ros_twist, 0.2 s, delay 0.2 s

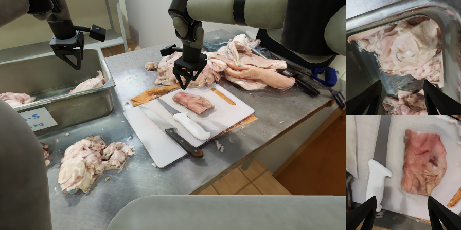R 559 -2 147, 1 0 -100, 81 -59 1, 62. L 572 363 213, 10 3 -99, -98 -18 -10, 51. Base. Camera 63 59 502, 69 -1 -73, 0 -100 2

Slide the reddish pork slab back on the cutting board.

finished: true
